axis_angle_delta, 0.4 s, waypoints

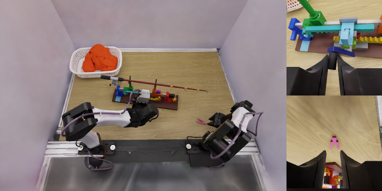R 130 -358 52, 10 11 -99, -87 50 -3, 28. L 247 78 98, 93 7 -37, -2 -97 -24, 18. Camera -183 49 938, 49 -1 -87, -1 -100 1

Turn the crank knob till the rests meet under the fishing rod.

right position: 0.0 0.0 0.0; gripper: 2.8
left position: -0.7 -2.0 -2.2; rotation: -0.80 0.48 -0.36 5.4; gripper: 1.3
